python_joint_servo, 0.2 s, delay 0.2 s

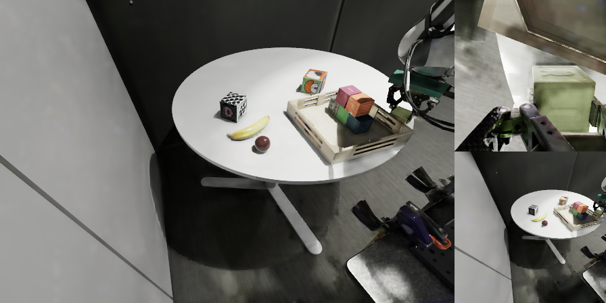R joints -12 29 -13 -131 20 157 38, 456 -242 36, 0 0 -100, 98 18 0, 51. Camera 146 532 534, 65 -26 -71, -43 -90 -7
arm.servo_j([-0.216, 0.499, -0.224, -2.291, 0.349, 2.747, 0.670])
arm.gripper.move(0.051)

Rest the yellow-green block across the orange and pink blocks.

arm.servo_j([-0.116, 0.235, -0.347, -2.344, 0.175, 2.541, 0.776])
arm.gripper.move(0.012)
